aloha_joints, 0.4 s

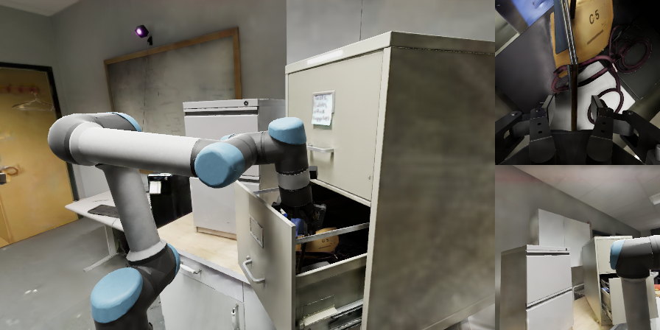R joints -254 -101 107 -101 -76 -84, 305 -359 324, 26 -2 -97, 18 -98 7, 45. Camera -263 -572 650, 82 53 -23, 54 -84 -4
[-4.429, -1.767, 1.863, -1.765, -1.331, -1.469, 0.53]

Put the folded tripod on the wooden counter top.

[-4.435, -1.758, 1.865, -1.765, -1.329, -1.485, 0.53]
